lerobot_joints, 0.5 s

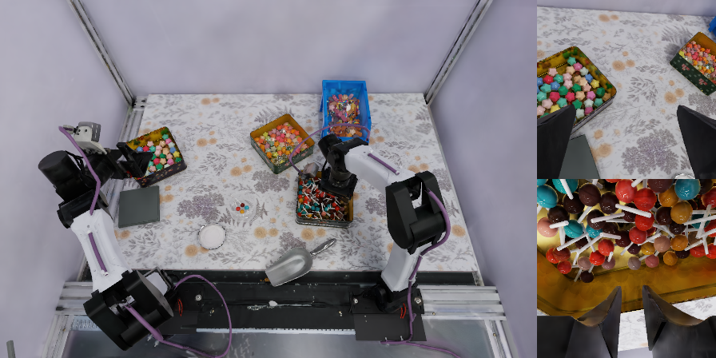R joints 22 105 73 -56 2 -46, 300 -215 52, 5 -2 -100, 93 -37 6, 21. L joints 36 60 50 -10 52 1, 318 377 268, 93 -29 -21, -23 -94 26, 98. Camera -157 3 960, 50 2 -87, 1 -100 -2
{"right_j1.pos": 22.2, "right_j2.pos": 104.8, "right_j3.pos": 73.3, "right_j4.pos": -56.5, "right_j5.pos": 2.3, "right_j6.pos": -45.6, "right_grip.pos": 21, "left_j1.pos": 35.8, "left_j2.pos": 60.1, "left_j3.pos": 50.4, "left_j4.pos": -9.9, "left_j5.pos": 52.3, "left_j6.pos": 0.6, "left_grip.pos": 99}

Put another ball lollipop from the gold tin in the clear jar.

{"right_j1.pos": 21.7, "right_j2.pos": 106.2, "right_j3.pos": 73.5, "right_j4.pos": -55.6, "right_j5.pos": 2.3, "right_j6.pos": -45.6, "right_grip.pos": 21, "left_j1.pos": 35.8, "left_j2.pos": 60.1, "left_j3.pos": 50.4, "left_j4.pos": -9.9, "left_j5.pos": 52.3, "left_j6.pos": 0.6, "left_grip.pos": 99}
